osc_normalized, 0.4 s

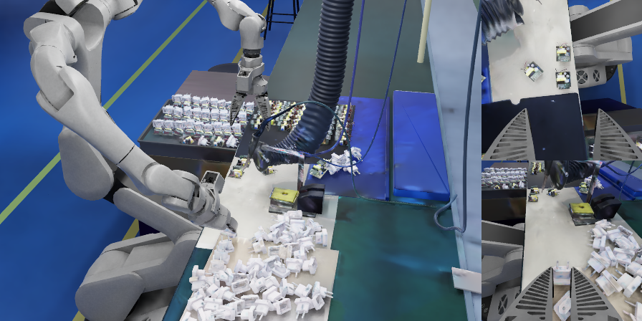R 490 -251 50, 17 67 -72, 98 -21 4, 32. L 453 264 114, 0 -9 -100, -99 11 -1, 119. Camera 820 -1704 1066, -17 86 -48, 98 20 0

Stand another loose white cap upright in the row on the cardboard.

[0.003, 0.003, -0.002, 0.000, 0.000, 0.000, 0.64, 0.000, 0.000, 0.000, 0.000, 0.000, 0.000, -1.00]
